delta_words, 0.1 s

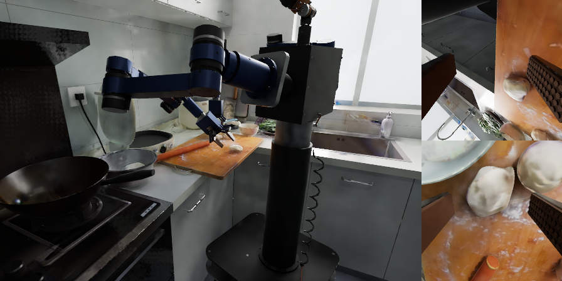R 32 405 1417, 0 100 0, 93 0 -36, 71. L 84 381 1082, 68 73 8, -69 60 42, 69. Camera 490, 0 32 95, 100 0 0

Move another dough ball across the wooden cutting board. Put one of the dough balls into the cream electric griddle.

R right 0 open 2 L right 10 down 16 away 25 tipaway 7 cw 6 tipleft 9 open 1
